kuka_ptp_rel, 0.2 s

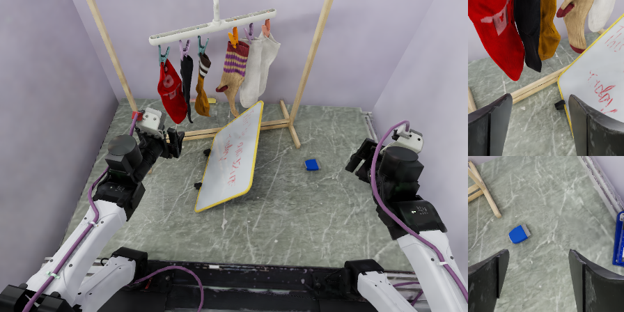R joints 7 44 47 -25 22 17, 282 -322 253, 90 -26 -36, -32 -94 -13, 67. L joints -10 52 36 14 8 2, 342 225 271, 95 -31 -4, -31 -95 -2, 61. Camera -126 46 831, 57 0 -82, 4 -100 3

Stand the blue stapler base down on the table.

R: PTP_REL {A1 -5.84, A2 0.49, A3 1.24, A4 -7.44, A5 -5.21, A6 -2.97}
R: GRIP(65.8)
L: PTP_REL {A1 1.09, A2 0.78, A3 3.92, A4 -5.39, A5 7.83, A6 4.08}
L: GRIP(61.9)
